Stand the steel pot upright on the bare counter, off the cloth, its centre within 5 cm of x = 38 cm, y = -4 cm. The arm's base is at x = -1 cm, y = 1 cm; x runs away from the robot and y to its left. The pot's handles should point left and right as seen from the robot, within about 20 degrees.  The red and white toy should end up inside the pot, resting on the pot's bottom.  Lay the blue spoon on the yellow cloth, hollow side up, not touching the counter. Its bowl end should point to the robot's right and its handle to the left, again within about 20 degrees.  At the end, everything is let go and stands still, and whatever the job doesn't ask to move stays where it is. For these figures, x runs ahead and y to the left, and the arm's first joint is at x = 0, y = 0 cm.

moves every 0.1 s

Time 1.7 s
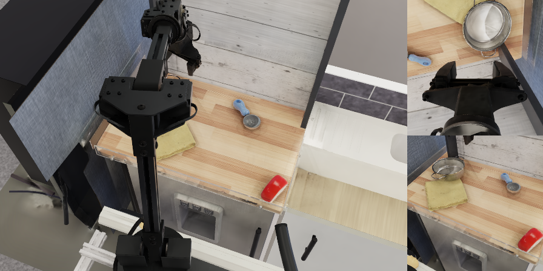C556 R492659396503598521416491554056

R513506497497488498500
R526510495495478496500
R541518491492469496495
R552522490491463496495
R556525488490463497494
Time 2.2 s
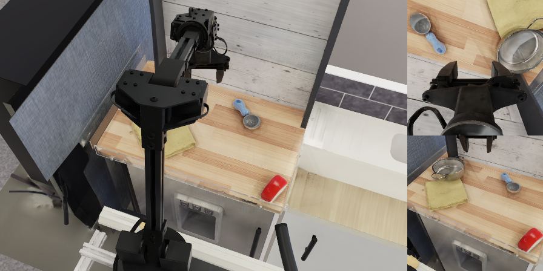C556 R506666392502600509400502496051

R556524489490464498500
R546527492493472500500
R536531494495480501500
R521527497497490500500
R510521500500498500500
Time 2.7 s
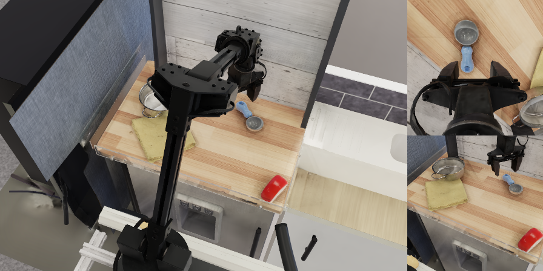C556 R523678388500600497410498456049

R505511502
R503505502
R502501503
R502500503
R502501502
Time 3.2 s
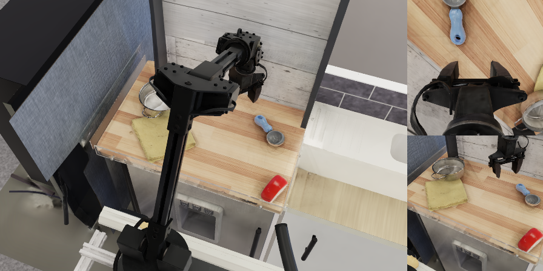C556 R523680388500600498411499455049

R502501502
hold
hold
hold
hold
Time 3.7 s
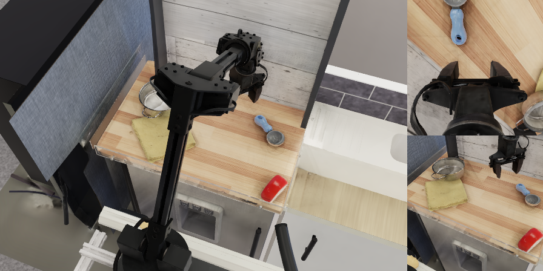C556 R524680388500600499411500455049

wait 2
R505491496500499500500
R509482492
R521489481499499500500
R531498473500498499500
R527509477
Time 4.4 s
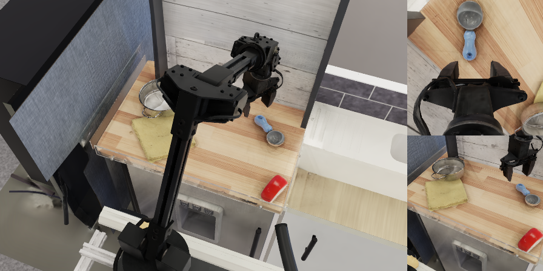C556 R532679382500600499413499451049

R518518483
R507518491
R501517495
R498516497
R498514498
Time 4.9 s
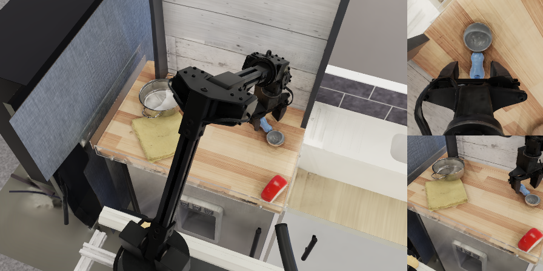C556 R536685379501600500412501453049

R498508498499499501460
R498503498499499501460
R498500499499500500466
R498501499499500500479
R498501499499499500479
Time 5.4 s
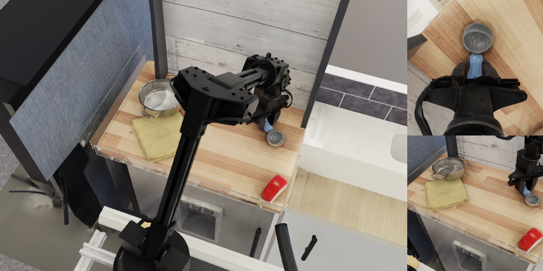C556 R536687379501600500412501452022

R498501498499500500479
R499490499
R499480499
R499474500
R502471502
R502480501
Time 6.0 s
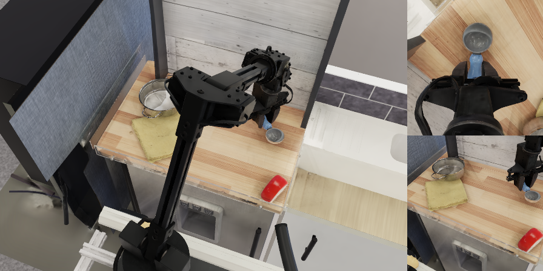C556 R535681377498600497412497452022

R503489503
R502494502
R501494502
R501494502
R501494503
R501496502
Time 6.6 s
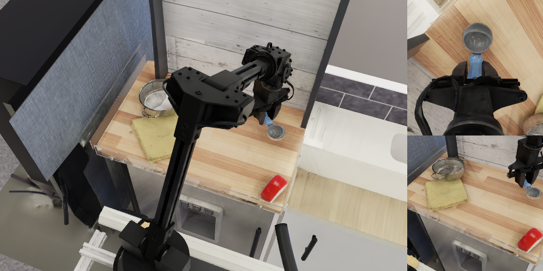C556 R535679378499600498412498452022

R501497501
hold
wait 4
R490491499500496500490
R481483498500492500490
R459487495500484500490
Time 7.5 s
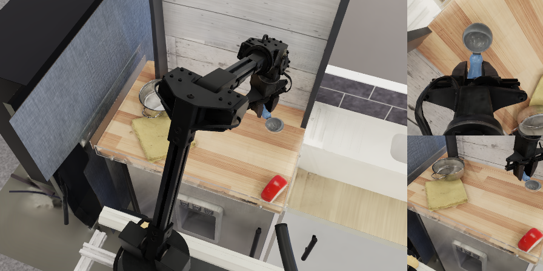C556 R533674378500600500413500450022

R440497491500477501490
R432501491500474501490
R432500493500474500490
R433500492500474500490
R433501491500473500490
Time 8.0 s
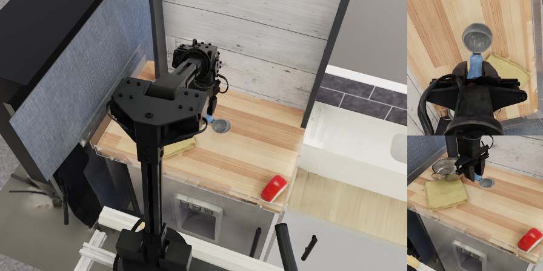C556 R501673374500600498443498418022

R435503491500474500490
R435504491500474500490
R452513492500481500490
R466522493500487500490
R484525494499493500490
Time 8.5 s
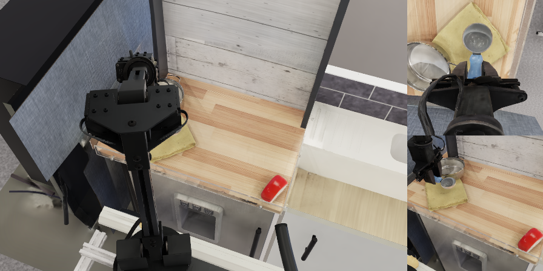C556 R478676372500600502471502404022

R495525495498497500490
R499522495
R499520495
R500514496498499500514
R500509495498499500514
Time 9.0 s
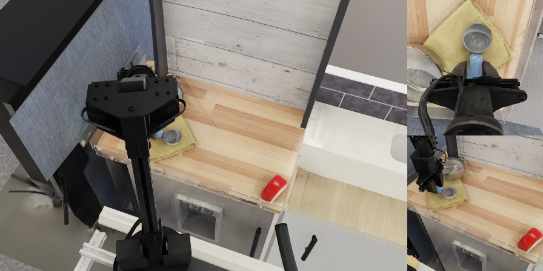C556 R477683372500600501472501404028

R499505496499499500511
R500505497
R499505498
R499504498
R500503498
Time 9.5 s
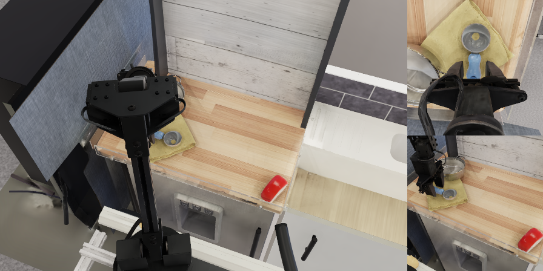C556 R477684372500600500472500404034

R500502498
R500502498
hold
hold
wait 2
R500486500
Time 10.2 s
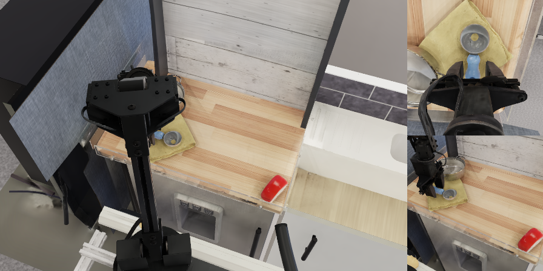C556 R477684371501600500472500404034

R500471500
R505466510500487500500
R511465522502475500500
R517478530503467500500
R521490532502462500500
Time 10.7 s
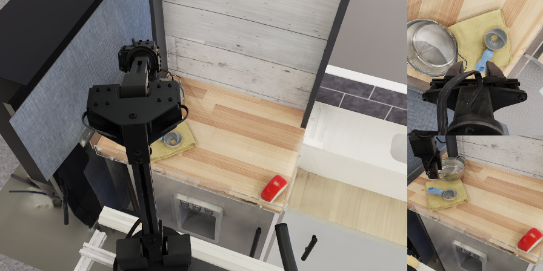C556 R480672378499600499516500401034

R521501528500467499500
R519510524500472499500
R513513515499483499500
R509514508500494499500
R505509504
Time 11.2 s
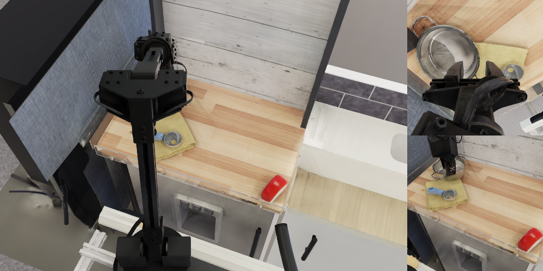C556 R485678385499600498550499413034

R504501503
R504498502
R504499502
R503498502
R503499502
R503498502
R501498502
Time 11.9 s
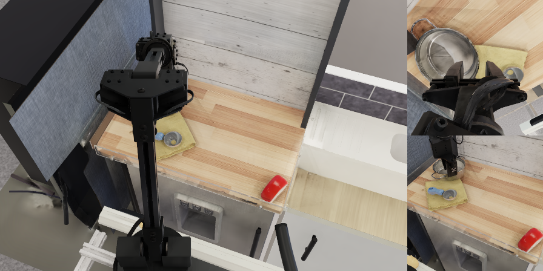C556 R485678385499600498550499413034

R501499502
hold
hold
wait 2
R501507499
R502513498
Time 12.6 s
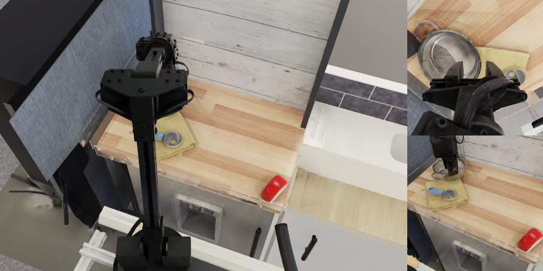C556 R486679387499600501550501413034

R502518497
R501518497
R500513495497500500465
R499506495497500500465
R500503496498500500480
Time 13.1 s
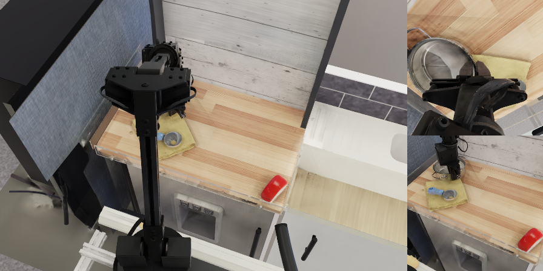C556 R488683386500600499550499413006

R498502498500500501495
R498502498500500501495
R498503499499501500495
R497488498
R496475495
R496469495
R496467497
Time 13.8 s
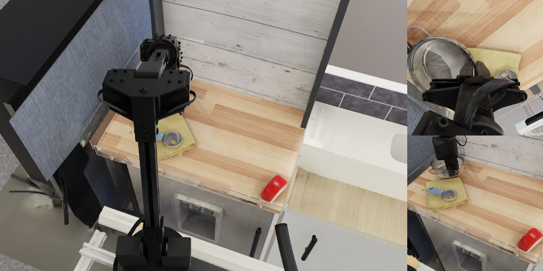C556 R487679384500600495550496413006

R496477500
R497490500
R497496500
R497497499
R498497499
R497497499
R498497499
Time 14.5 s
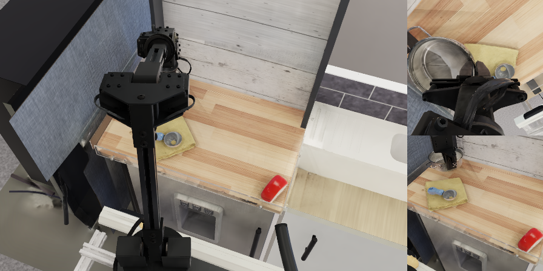C556 R487673384500600497550498413006

R499498500
hold
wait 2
R511499498501514500495
R522499495501529500495
R533499493501541500495
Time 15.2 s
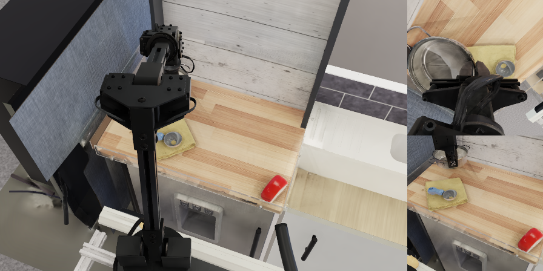C556 R490672383500600498525498403006

R543500491501551500495
R546501489501553501495
R546500489501552501495
R545502490501551500495
R542505491501550500495
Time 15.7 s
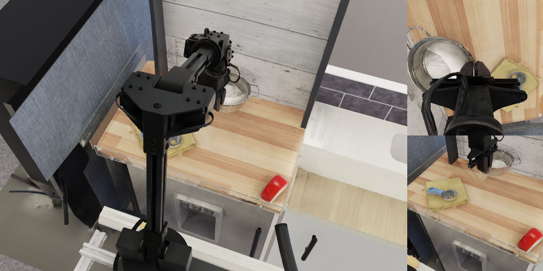C556 R511671379501600498437499422006

R531519492500535501495
R520532494500521501495
R509534496499510502495
R502532495498503502495
R501521497499501501521
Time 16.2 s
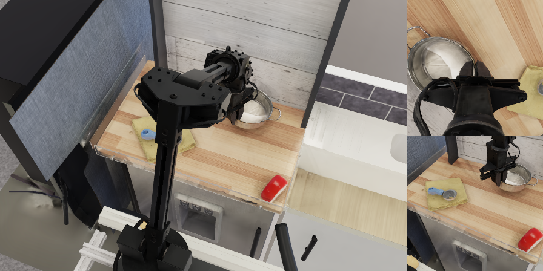C556 R519681378502600500419502442008

R500511496499501501521
R500506497500501501515
R500506497
R500505497
R500505497
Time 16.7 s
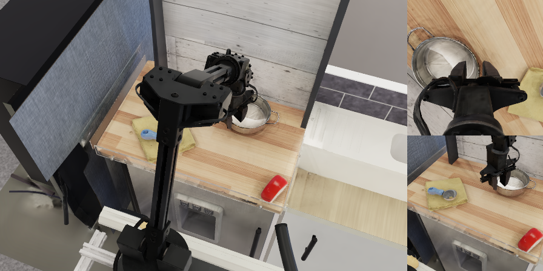C556 R519682378502600501419502442025

R500504498
R500503498
R499502499
hold
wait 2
R500485500
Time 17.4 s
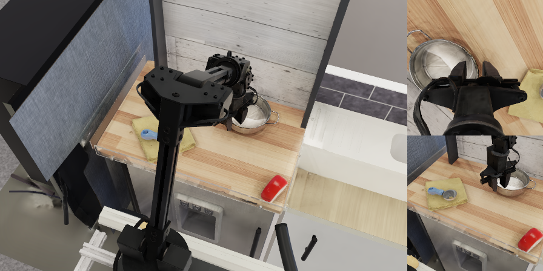C556 R519683377501600499418500443025

R500469499
R508467483500515500500
R517468469502531499500
R524479454502541499507
R525490447501545500507
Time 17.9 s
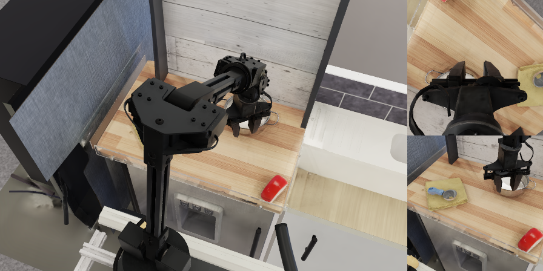C556 R523673366500600498403499475028

R525495445500546500507
R527495445501547499500
R523500452501540499500
R520504458500535499500
R513509474500522499500
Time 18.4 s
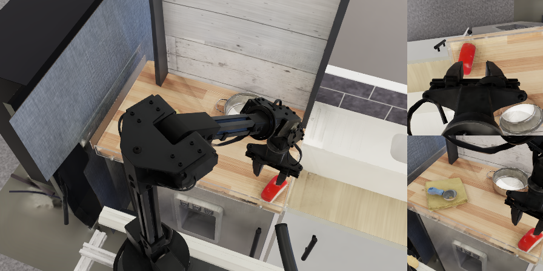C556 R534675340498600498413500550035

R508512486500511499500
R503508495500504500500
R500503498
hold
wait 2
R499505501
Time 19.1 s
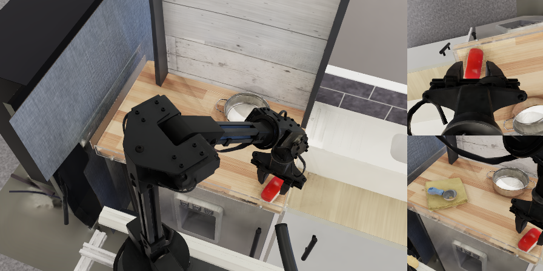C556 R535677338500600499417500555035

R497510503500501499500
R496515502
R496517502
R495516502
R495514502
